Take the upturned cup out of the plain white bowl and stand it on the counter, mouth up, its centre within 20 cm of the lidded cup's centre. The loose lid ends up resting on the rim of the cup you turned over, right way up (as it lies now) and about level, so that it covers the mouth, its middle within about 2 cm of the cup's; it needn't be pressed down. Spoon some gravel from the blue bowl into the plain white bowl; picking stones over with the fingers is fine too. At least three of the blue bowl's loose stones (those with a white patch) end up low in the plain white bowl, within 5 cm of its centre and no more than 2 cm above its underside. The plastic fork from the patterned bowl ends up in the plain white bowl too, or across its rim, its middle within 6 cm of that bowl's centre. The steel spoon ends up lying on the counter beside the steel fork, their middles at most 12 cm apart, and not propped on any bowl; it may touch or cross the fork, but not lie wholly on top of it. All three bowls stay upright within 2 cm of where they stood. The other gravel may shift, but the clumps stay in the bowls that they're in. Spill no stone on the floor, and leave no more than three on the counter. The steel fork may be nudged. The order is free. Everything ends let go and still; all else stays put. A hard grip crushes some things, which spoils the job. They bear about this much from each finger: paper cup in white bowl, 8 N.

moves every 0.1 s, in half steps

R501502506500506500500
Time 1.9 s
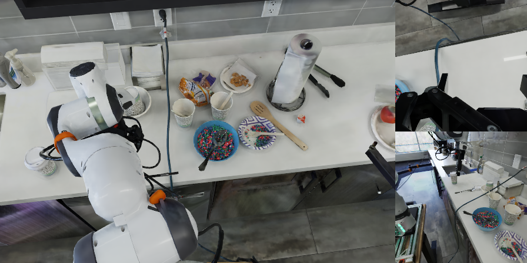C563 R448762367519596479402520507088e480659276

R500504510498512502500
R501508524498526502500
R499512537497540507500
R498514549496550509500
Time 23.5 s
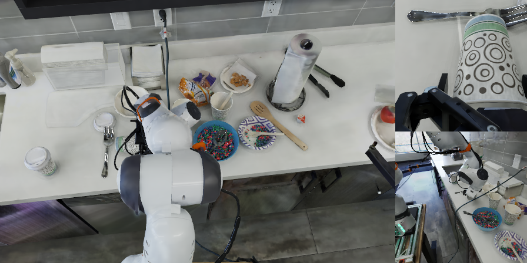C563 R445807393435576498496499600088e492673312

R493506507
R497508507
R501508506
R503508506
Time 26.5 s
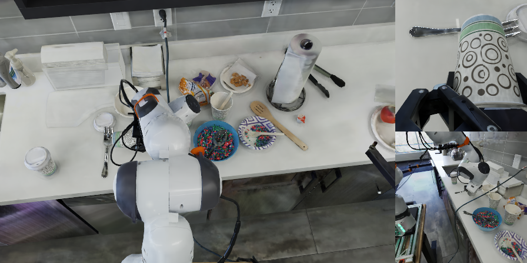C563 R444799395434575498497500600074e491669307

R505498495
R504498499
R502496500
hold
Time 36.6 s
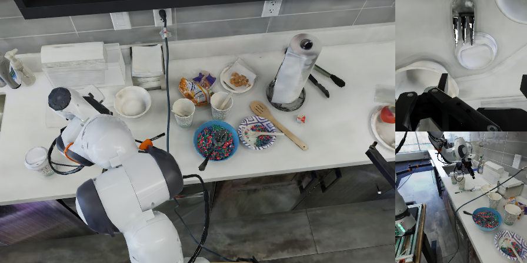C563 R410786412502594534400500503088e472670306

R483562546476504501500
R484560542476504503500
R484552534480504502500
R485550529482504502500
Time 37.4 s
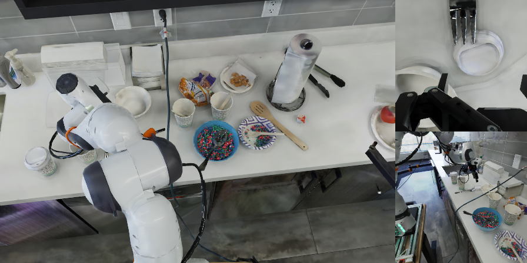C563 R410795419502597524400501505088e471679318

R488540511484504503500
R487534507486504501500
R487532507488502500500
R487530505488502502500
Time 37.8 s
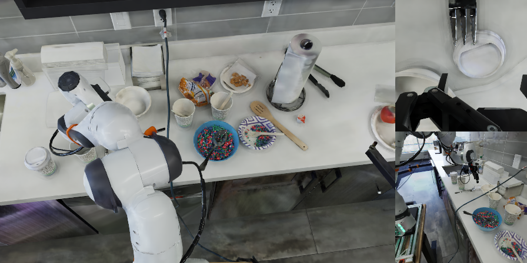C563 R410798420502598522400501505088e471681320

R488528502488502502500
R488524500488502502500
R490522500490502502500
R488520500490502500500
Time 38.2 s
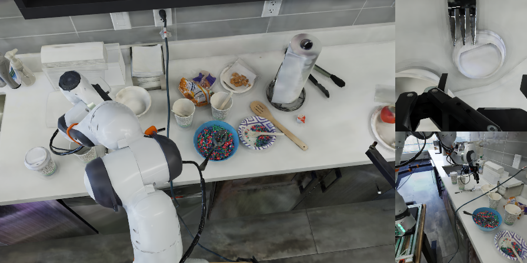C563 R410798420501598521400500505088e471682321

R489520498490502500500
R488518500492502502500
R490514502
R494508503
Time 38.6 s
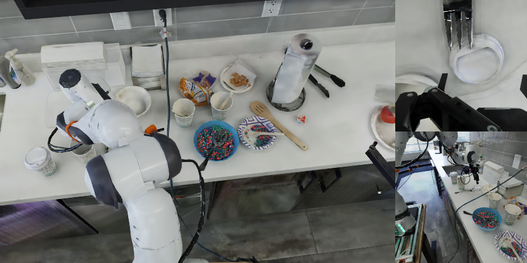C563 R409801420501598517400500506088e470683322

hold
hold
R500496498
R501496496
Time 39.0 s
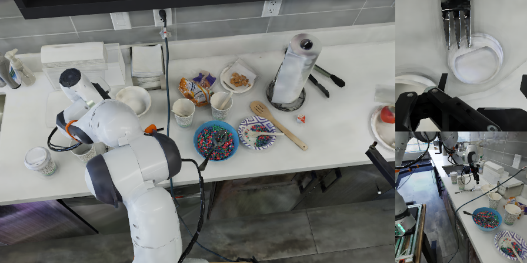C563 R408801421501599517400500506088e470684323

R503498495
R504498497
R506498497
R506498497
R506498497
R506498497
R506498497
R506498497
R506498497
R504498497
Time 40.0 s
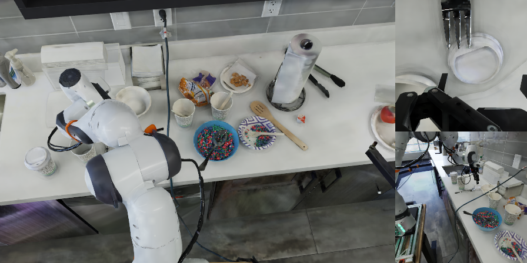C563 R408801421501599517400500506088e470684323

R503498495
hold
hold
hold
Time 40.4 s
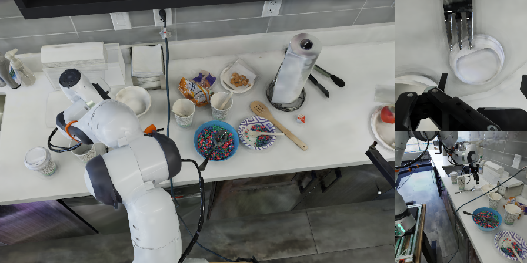C563 R409801420501599517400500506088e470684322

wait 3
R499510504
R500520508
R498544513
R498566519
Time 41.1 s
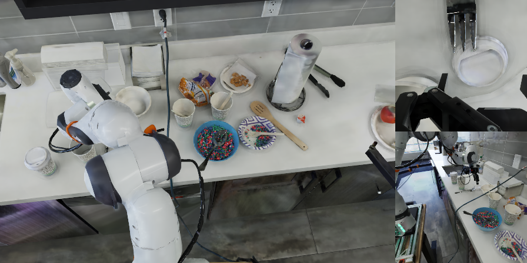C563 R410802420502599517400501506088e470684323

R494578524
R493582526
R489568529
R488554531
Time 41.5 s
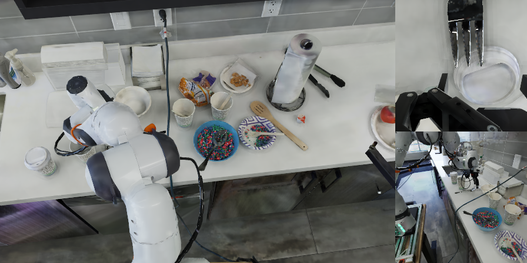C563 R411812420501599515400500507088e469688326

R486534531
R485520529
R487514529
R487510527
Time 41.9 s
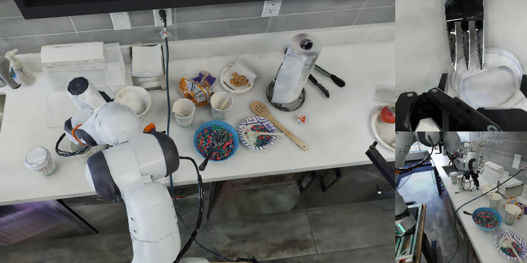C563 R411814420501599515400500507088e468690327

R489512527
R489512525
R490514520
R491512516
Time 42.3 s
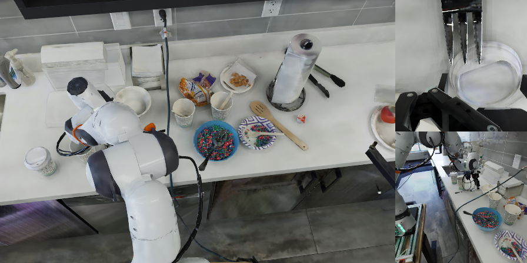C563 R410815423501599517400500506088e468691328

R494508509500500500476
R497502505500500500476
R498496500500500500478
R503500493498500500488
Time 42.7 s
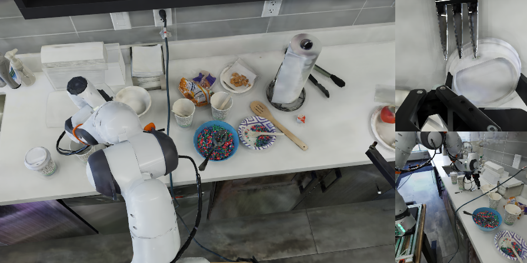C563 R409816425501598518400500506076e468693329

R504502491498500498488
R505500493498500498488
R505500493
R505500493
R505500493
R505500493
R505500493
R505498493
R498498498
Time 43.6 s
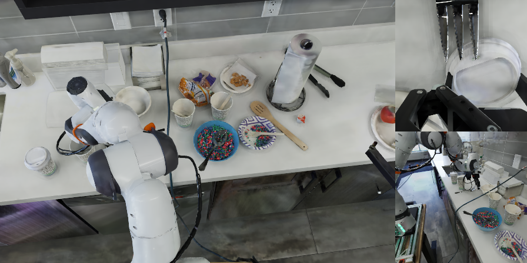C563 R409816424501598517400500506076e468693329

R493498505
R483492516
R472488526
R470454524
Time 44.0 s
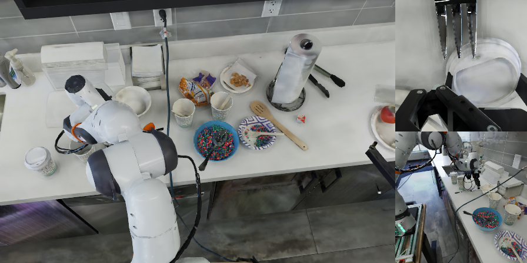C563 R408815425502599516400501506076e467693329

R471424516
R479412506
R485408497
R493430493
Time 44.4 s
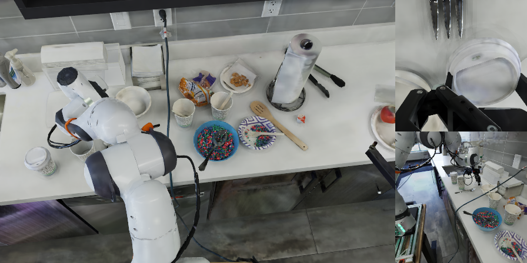C563 R405805426503598518400502507076e467691328

R496454493
R499476494
R499490494
R498492492
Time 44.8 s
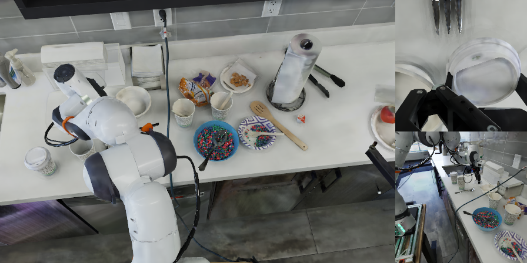C563 R405802426503598518400502507076e467689326

R499492494
R499492494
R501492496
R502492498
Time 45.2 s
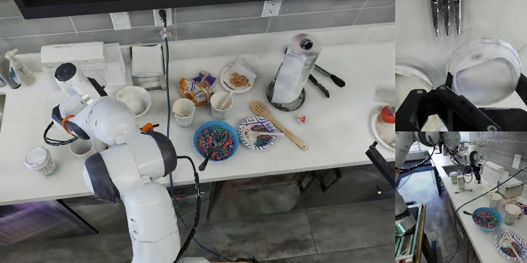C563 R405801426502599516400501507076e467689326

R502494498
hold
hold
hold
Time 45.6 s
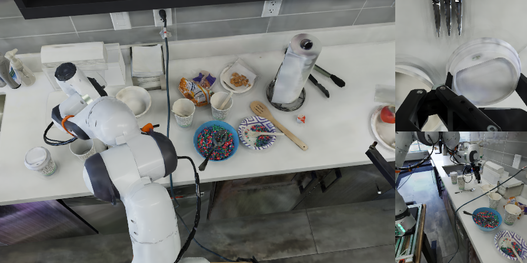C563 R405801425502599516400501506076e468688326

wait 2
R499500504
R499500504
R498500502
R498502502
hold
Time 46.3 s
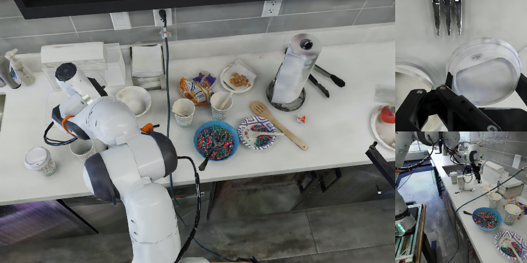C563 R405801425502599517400501506076e468688326

hold
R499494494
R497488486
R493468467
R492450449
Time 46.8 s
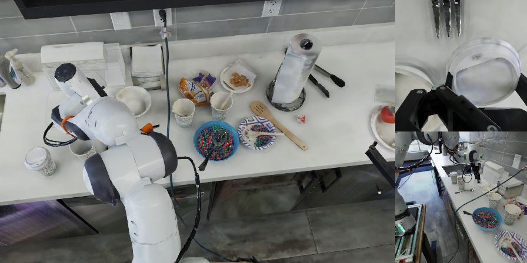C563 R404799424501599517400500505076e468686324

R489432435
R492422426500504500490
R497418421
R500418418500506498490
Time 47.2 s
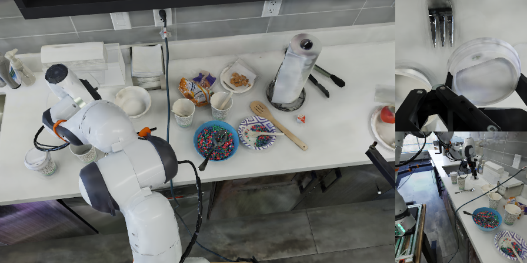C563 R401789416499598518400498504076e469679317

R503422414499506496490
R505426409497508496490
R506442415497508496490
R508456425497508494490
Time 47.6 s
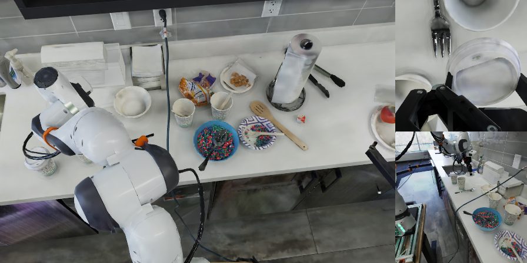C563 R400779405499598518400498505076e470671307

R510470437497506494490
R508478449497506496490
R506484460497506496490
R506486468497506496490
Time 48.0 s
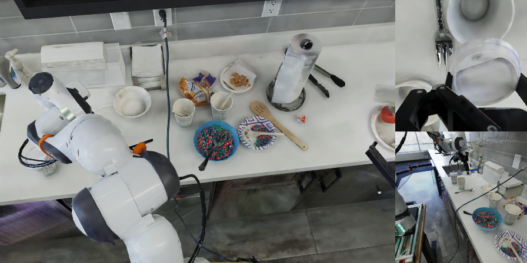C563 R400776399500598518400499505076e471668302

R502488471497506496490
R500488471498506498490
R500488471498506498490
R500488471500506498490
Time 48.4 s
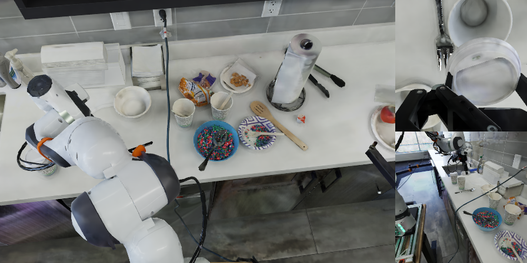C563 R400776396500598517400499505076e472667300

R500488478500506498490
R499490484500506498490
R498490490
R498492492
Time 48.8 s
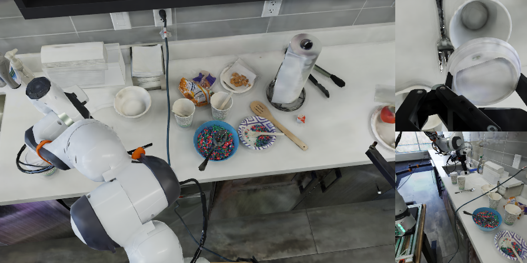C563 R400776394500598517400499506076e472666298

R497492494
R497492494
R499492494
R501494496
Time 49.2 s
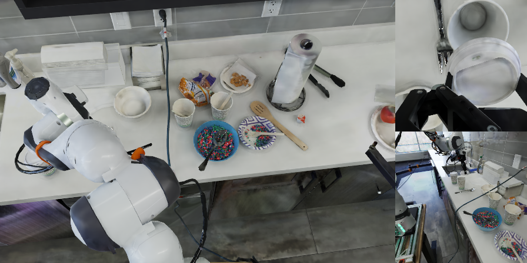C563 R400775394501598518400499507076e472666298

R502496498
hold
hold
hold
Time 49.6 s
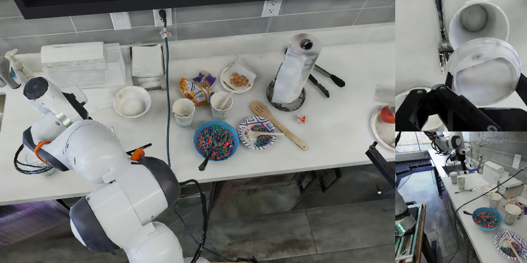C563 R400775393501599517400500508076e472666297

hold
R499500504
R499500504
R499500504
R499500504
R499500504
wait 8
R498508492
R497514484
R498526468
R500536457
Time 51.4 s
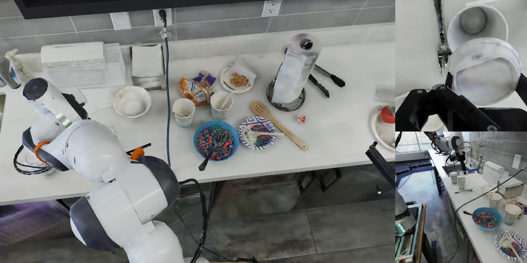C563 R400776392502599516400500508076e472666298

R501540453
R501538461
R502534469506500501490
R502528477506500501490
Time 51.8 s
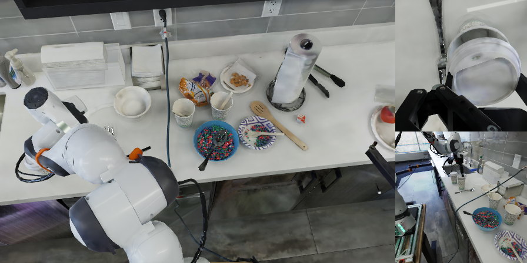C563 R399782387502599514400501507076e471666298

R502524481507502503490
R501522484507502503490
R500516488507502503490
R500518492507500503490
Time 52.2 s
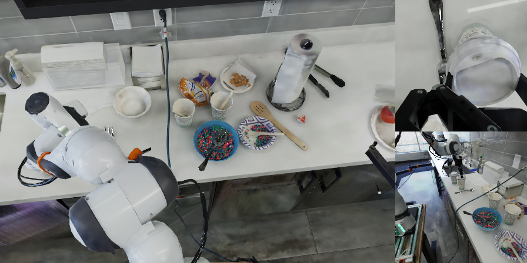C563 R400784385503599514400501508076e471666298

R499518494507500503490
R499520494507500503490
R499518496507502503490
R499512496505502503490
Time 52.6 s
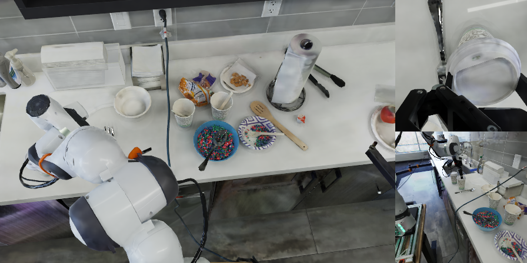C563 R400786385502599515400501507076e471666298

R499508496505502503490
R500504498505502503490
R500504498507502503490
R500504498507500503490
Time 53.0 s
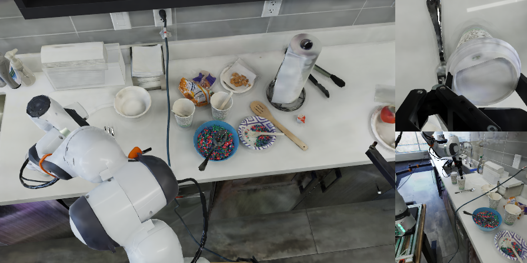C563 R399787385502599515400501508076e471666298

R502504498
R503502495
R505502493502500500514
R505502493500500500512
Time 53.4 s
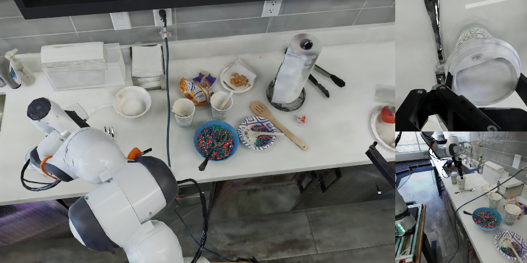C563 R399787385501598517400500507076e471666298

R503502495500500500512
R503502495500500500512
hold
R499492504
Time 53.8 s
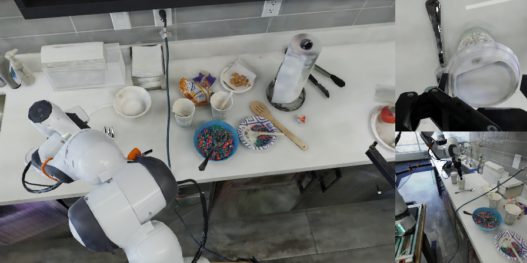C563 R400788384501599517400500507088e471666298

R499490506
R499492504
R499494504
R498496502
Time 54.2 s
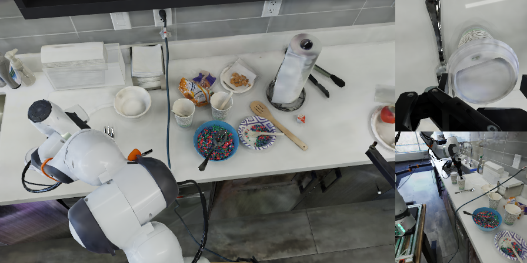C563 R400787384501598518400500508088e471666297

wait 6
R500492500
R502482498498502498500
R513462493496504499500
R524444487494504499500
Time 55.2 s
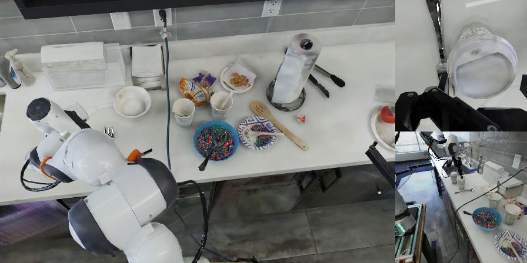C563 R400785385501598518400500509088e471665296

R546440485492506500500
R569442486492504500500
R589458488492504500460
R606476487490504502460
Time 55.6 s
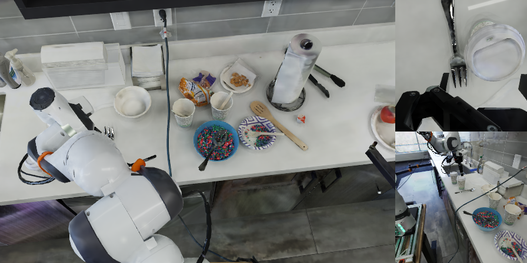C563 R408776385502599515401500513080e474662290

R613490484490506502460
R613496484490506502460
R611500484490506502469
R609500483490506502479
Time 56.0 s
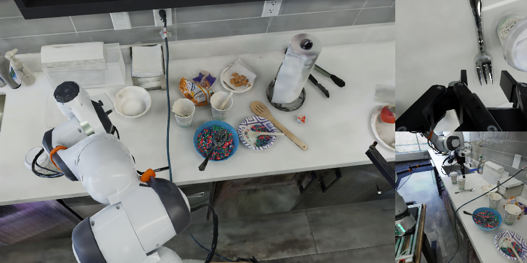C563 R423775386502599511402500518041e477661285

R607500483490506502489
R607502483490506502500
R605502483490506502500
R605504483490506502500
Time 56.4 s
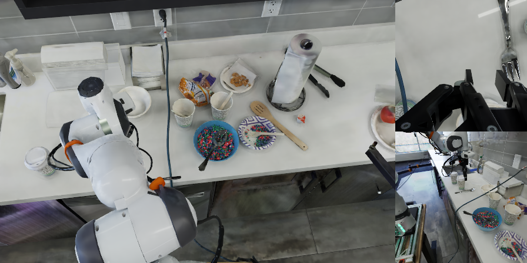C563 R439775386502600507403501523034e480659281

R603504486491506504500
R603506486491506504500
R601506486491506504500
R601506486491506504500
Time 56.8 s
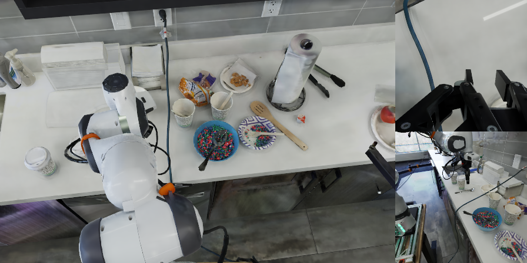C563 R454775387502600503404501527034e482659280

R599508487491506506500
R597508487491506506500
R597510487491506506500
R597510487491506506500
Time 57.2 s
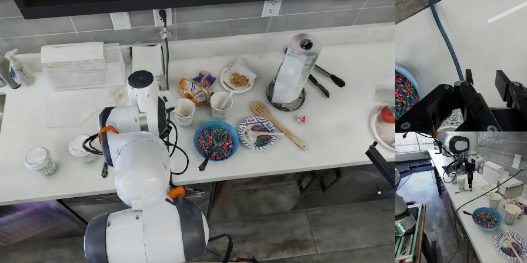C563 R469776387501600500405501532034e484659280

R595510487491506506500
R594512490491506506500
R592514492491506506500
R591516496489506508500
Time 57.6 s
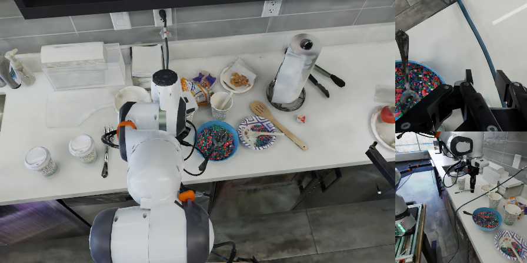C563 R485777386500600497407502536034e486659281

R591520498489506508500
R591520505489506508500
R591522509489506508500
R590524511489506508500
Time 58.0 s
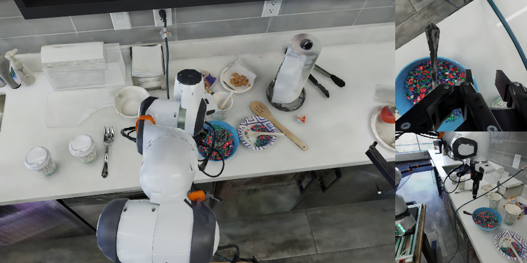C563 R499779386499600493409502541035e489660283

R590528511489506508500
R584528512491506508500
R561526510493504507500
R549526509493502507500
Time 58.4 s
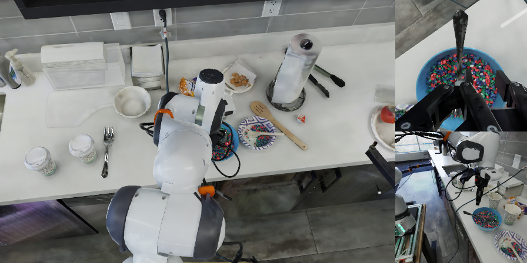C563 R512781386497599490410502545035e492661288

R538526507493502507500
R532526508494502509500
R530524506496502509500
R526522507495500507500
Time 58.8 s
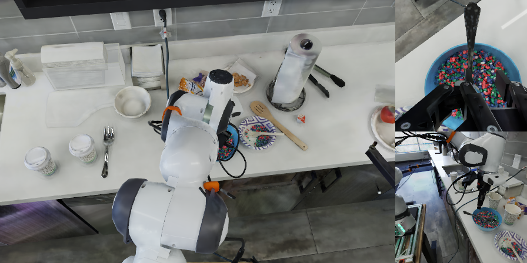C563 R517784386496599488411502546035e494662291

R522520506497500507500
R517520505497500507500
R515520503497500507500
R515522503497500507500
